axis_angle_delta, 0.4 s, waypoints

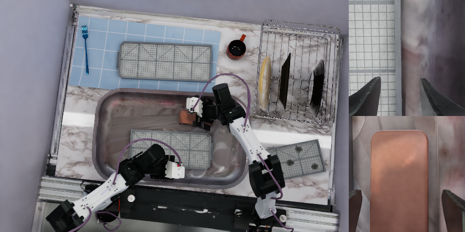R 356 6 65, -7 79 -61, 100 5 -6, 69. L 142 80 82, 5 -69 -72, -100 -8 1, 36. Camera 148 55 1505, 14 2 -99, 13 -99 0

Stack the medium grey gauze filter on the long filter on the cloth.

right position: 0.2 -0.3 3.6; rotation: 0.80 -0.56 0.22 2.4; gripper: 7.0
left position: 0.1 -0.1 0.1; rotation: -0.98 0.21 0.03 0.7; gripper: 3.7
